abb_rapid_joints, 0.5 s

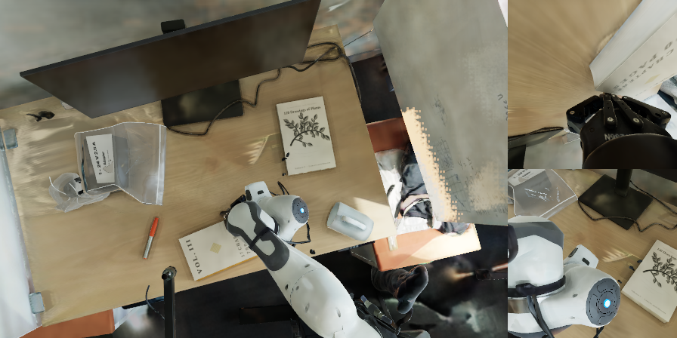R joints 0 53 18 -101 56 150 -94, 600 275 29, 2 63 -78, -80 47 36, 0. Camera 617 168 1408, 9 0 -100, -11 -99 -1
MoveAbsJ [0.4,52.7,17.8,-101.0,56.0,150.4,-94.1], vmax, fine, tool0;
g_MoveTo 0.0;

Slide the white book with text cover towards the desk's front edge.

MoveAbsJ [-8.1,46.7,26.8,-116.5,75.1,163.5,-106.4], vmax, fine, tool0;
